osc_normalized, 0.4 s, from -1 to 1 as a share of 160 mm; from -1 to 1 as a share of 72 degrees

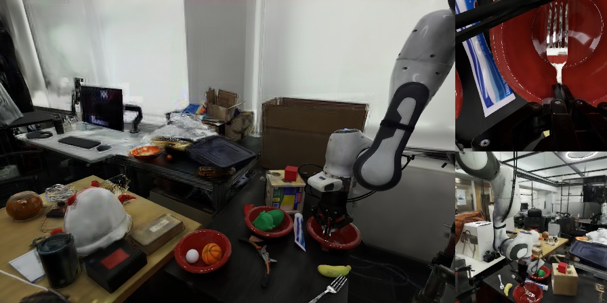R 476 -46 68, -3 8 -100, -94 -35 0, 6. Camera 247 611 586, 69 -63 -35, -67 -74 0

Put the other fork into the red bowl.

[0.000, 0.000, 0.000, 0.002, 0.003, -0.002, 0.48]
